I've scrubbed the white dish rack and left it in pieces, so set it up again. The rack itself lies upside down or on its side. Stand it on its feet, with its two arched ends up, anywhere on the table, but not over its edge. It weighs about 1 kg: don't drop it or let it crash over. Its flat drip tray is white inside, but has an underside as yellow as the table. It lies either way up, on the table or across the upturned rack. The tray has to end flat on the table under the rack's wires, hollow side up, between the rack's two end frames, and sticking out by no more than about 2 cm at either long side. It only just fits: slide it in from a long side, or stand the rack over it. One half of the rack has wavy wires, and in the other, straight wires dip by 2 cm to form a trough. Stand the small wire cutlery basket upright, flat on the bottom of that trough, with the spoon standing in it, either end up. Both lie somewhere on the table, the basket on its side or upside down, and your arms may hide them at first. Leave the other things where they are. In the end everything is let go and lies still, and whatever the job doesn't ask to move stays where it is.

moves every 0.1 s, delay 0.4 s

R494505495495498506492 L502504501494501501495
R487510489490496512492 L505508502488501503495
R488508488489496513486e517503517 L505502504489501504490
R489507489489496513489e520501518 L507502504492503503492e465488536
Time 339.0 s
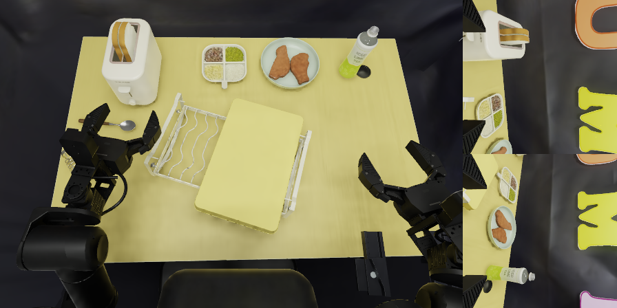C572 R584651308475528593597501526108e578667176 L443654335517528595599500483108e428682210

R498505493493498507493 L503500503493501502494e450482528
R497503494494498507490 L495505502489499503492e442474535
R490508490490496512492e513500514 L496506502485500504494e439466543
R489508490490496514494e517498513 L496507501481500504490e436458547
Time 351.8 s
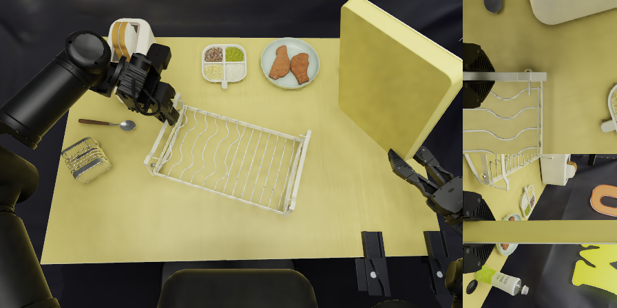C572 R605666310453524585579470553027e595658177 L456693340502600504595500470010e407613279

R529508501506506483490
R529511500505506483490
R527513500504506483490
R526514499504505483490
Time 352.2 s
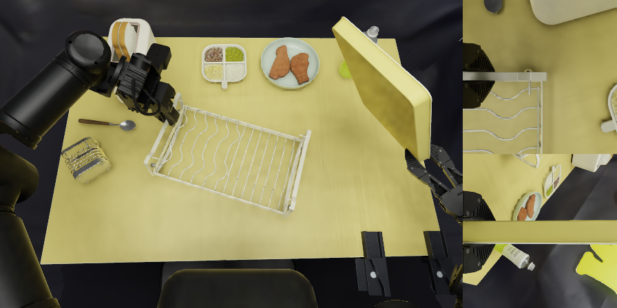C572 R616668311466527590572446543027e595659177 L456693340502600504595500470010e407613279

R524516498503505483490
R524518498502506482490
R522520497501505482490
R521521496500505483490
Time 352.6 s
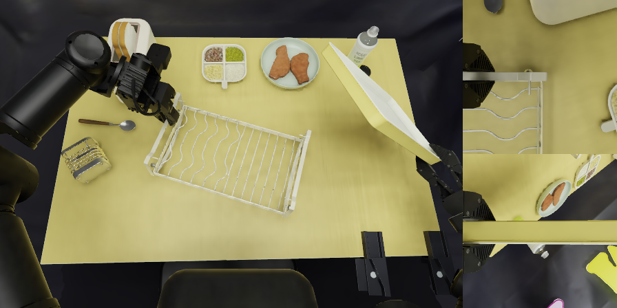C572 R627674311480528594558426535027e594660179 L456693340502600504595500470010e407613279

R521522496500505483490
R520522496501505482490
R519523495500505482490
R519523495500505483490e498499496
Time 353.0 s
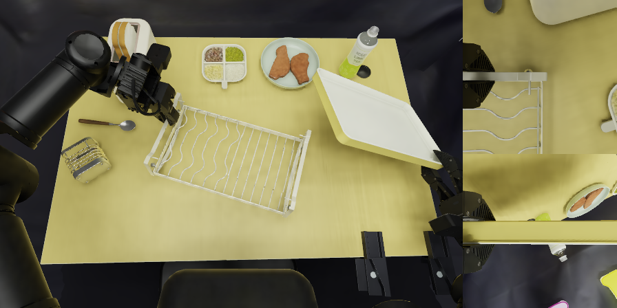C572 R636683309495531595538413531027e593661179 L456693340502600504595500470010e407613279

R516524497500504485490e500498497
R512528497499503487490
R506518498500502493490
R502513500
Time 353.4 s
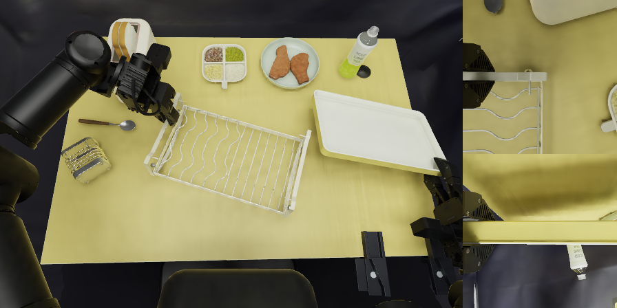C572 R645692308510530595515405529027e592662179 L456693340502600504595500470010e407613279

R500515501500500501490
R499512501
R498513501496500501490
R498516500493500501490e507495498
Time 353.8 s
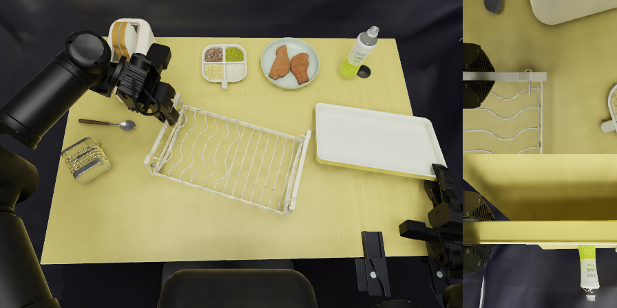C572 R648700306517530594504405529027e591662179 L456693340502600504595500470010e407613279

R497516500492500501490e508494498
R497512499495499501490
R496511499496499501490
R497512498495499501490
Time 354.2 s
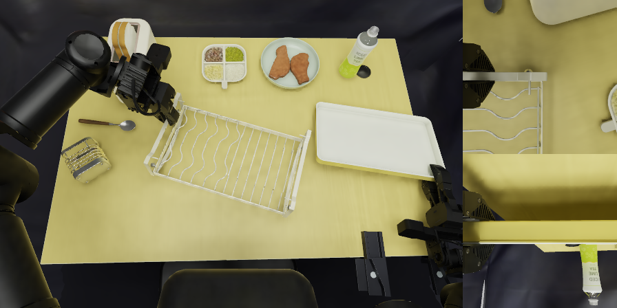C572 R649704307517533593506406533027e592662180 L456693340502600504595500470010e407613279

R497512499494500501490
R499512499494500501490
R498511500495500501490
R498507500
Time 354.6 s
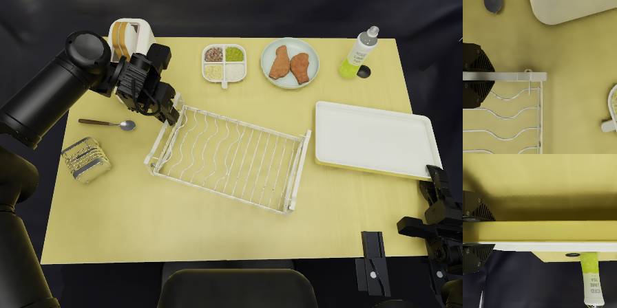C572 R648707307516539591507408539027e594661180 L456693340502600504595500470010e407613279

R498504500
R498502500
R498502500
R499502500
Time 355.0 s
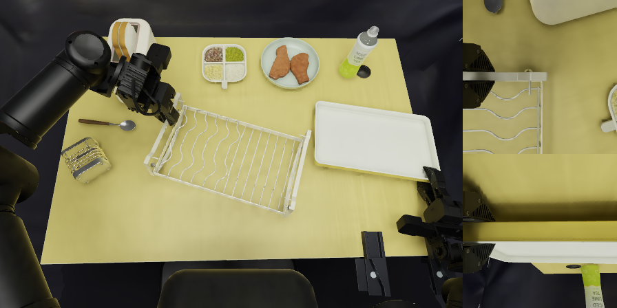C572 R648710306516545588508411545027e595661181 L456693340502600504595500470010e407613279

R499502500
R499502500
hold
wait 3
R500498502494500501522
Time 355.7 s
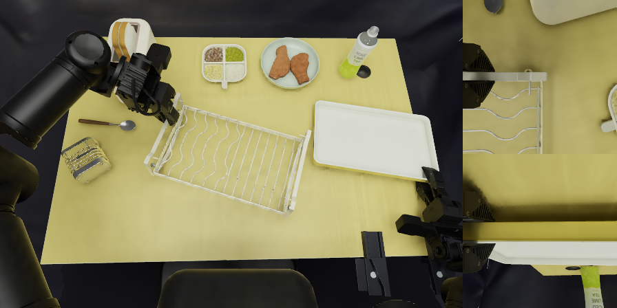C572 R648711307516545588508411545027e595661181 L456693340502600504595500470010e407613279

R501496505489500502522
R501490505488499501529
R501490501488499501519
R500491494489500501525
R500492489489500501518
R498484478491500501515
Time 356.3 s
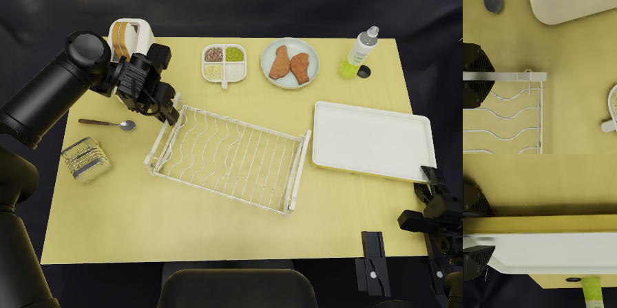C572 R647712307514558580511419557047e597660181 L456693340502600504595500470010e407613279

R498474471493500501508
R497461479495501503496
R495450492497501504500
R488457504496500509495e516488504
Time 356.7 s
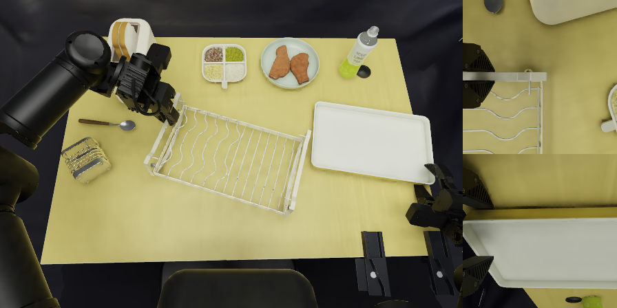C572 R646708302511571570512430570071e600657180 L456693340502600504595500470010e407613279

R483472508494500514500e520489512
R480482510492499515500
R480483511493499516500
R479483511493499516493
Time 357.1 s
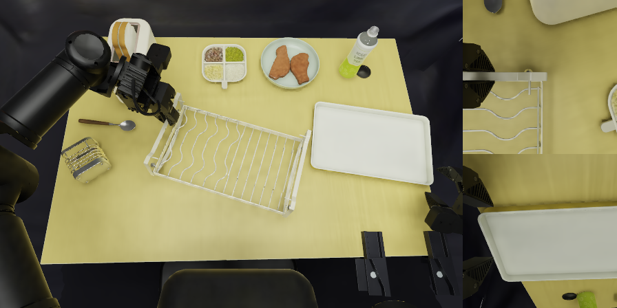C572 R642693297505577563520437575068e603653178 L456693340502600504595500470010e407613279

R480485511492500516493
R479484512493500516491
R479484511493500516494
R479485510492500517493
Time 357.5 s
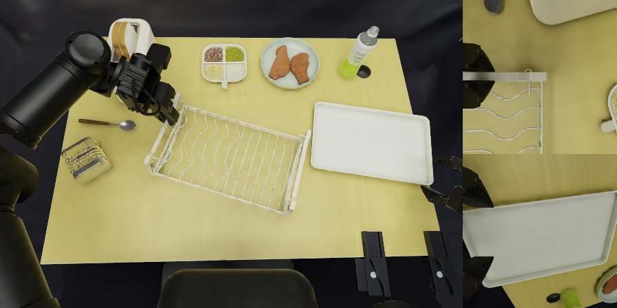C572 R633687299484583553532453582067e610650185 L456693340502600504595500470010e407613279

R479485511492499517495e520480519
R479485511492500516500e520477517
R480488508491501515500
R477489507491502516500
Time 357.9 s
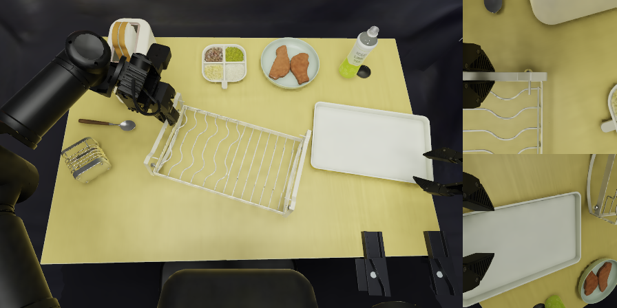C572 R624682303463582543542473587058e616647194 L456693340502600504595500470010e407613279

R477489508490503515500
R476490507490504514500e512482513
R476492507489506514500e511481511
R477497503487507512500
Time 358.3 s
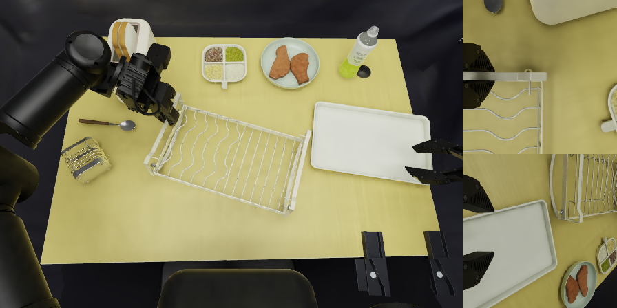C572 R614677306444576534547495588055e622640201 L456693340502600504595500470010e407613279

R476498503488508511500
R475497503488509509500
R475499503488509509500
R475500502488510508500
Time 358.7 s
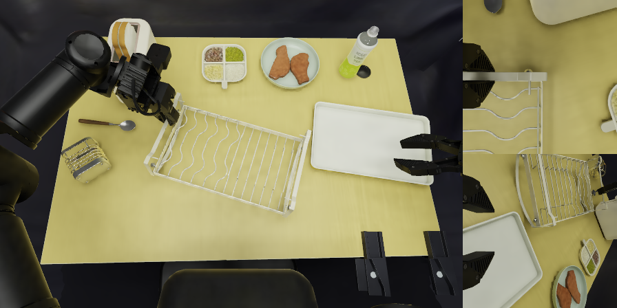C572 R605674309432568527553520582055e625636207 L456693340502600504595500470010e407613279

R477502501487511506500
R476501501487511506500
R476501501487511506500
R475501501488511506500e493511516
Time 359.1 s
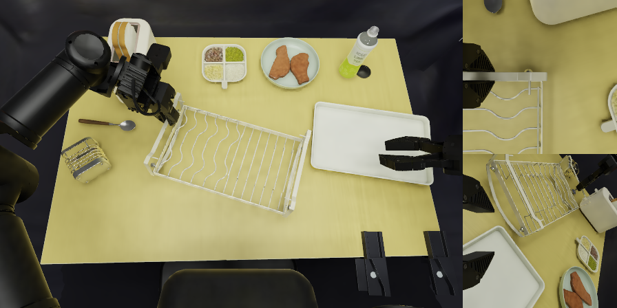C572 R595674309427563526560542568055e625636211 L456693340502600504595500470010e407613279

R475501502488511506500e492511517
R477502501487511506495
R477501502488511507495
R479502500486513507495
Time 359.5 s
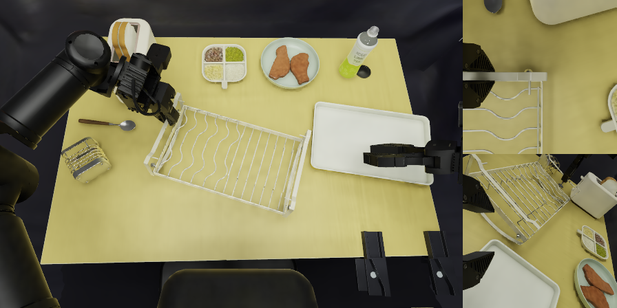C572 R585676309426562526566559547055e624639217 L456693340502600504595500470010e407613279

R478504499484514507500
R477505499483515507500e514473492
R476507499481515507500e517467488
R480514494481513505500e513473491
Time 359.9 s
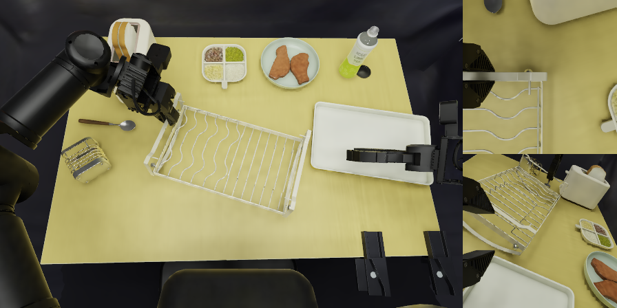C572 R576677309425560526566570527051e624638220 L456693340502600504595500470010e407613279

R484514492486509503500
R487509495490507503500
R492505497495503502500
R493504498496503501495
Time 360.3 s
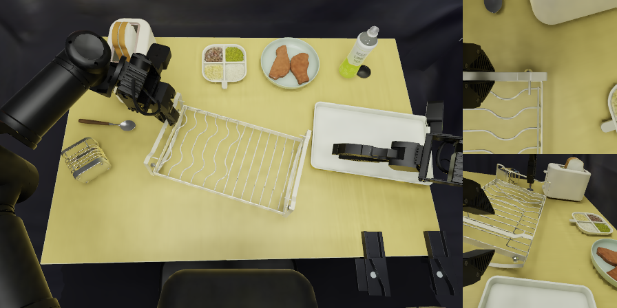C572 R566678310424558528560580498049e627631219 L456693340502600504595500470010e407613279

R493501500496504501495
R492502498495503502500
R493502499496503502500
R493503499496503501500
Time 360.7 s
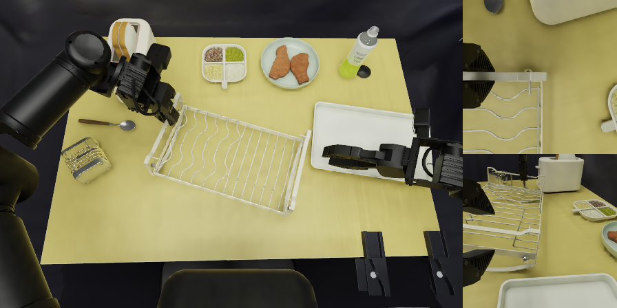C572 R563680309424559528557581485048e628629217 L456693340502600504595500470010e407613279

R492502499496504501500
R495501499497502501500
R498500499
hold
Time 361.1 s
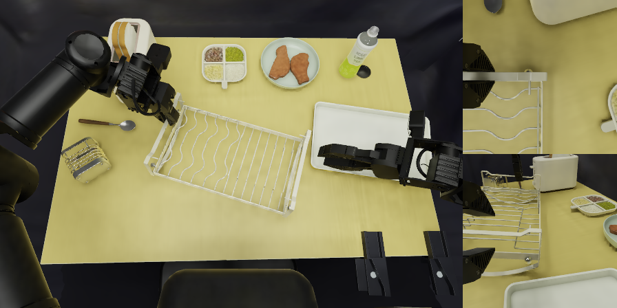C572 R560681309424558529554581477045e628628216 L456693340502600504595500470010e407613279

hold
hold
R491507504500500500489
R484514507500500501489
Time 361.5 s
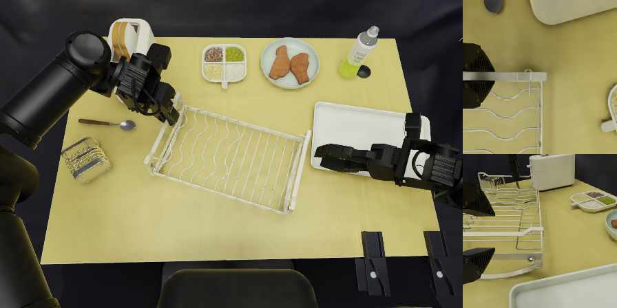C572 R558681309424559528553581474045e628628216 L456693340502600504595500470010e407613279

R486512505500500501491
R489509506
R489509506
R489509505
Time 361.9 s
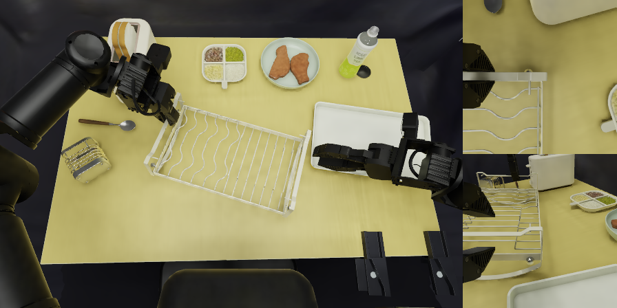C572 R556684310424558528553581474037e628629217 L456693340502600504595500470010e407613279

R492506504
R494505504
R494505504
R494505503
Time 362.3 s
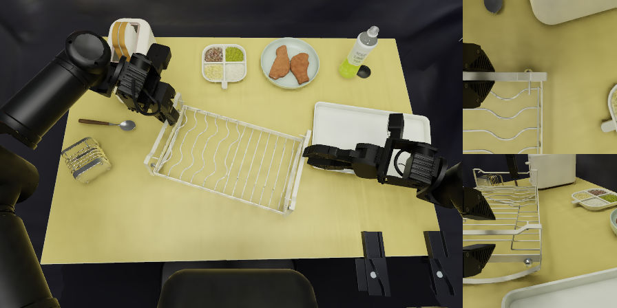C572 R551688311424558528552581474034e626632220 L456693340502600504595500470010e407613279

R494504503
R494504503
R496503502
R498501501500500500466
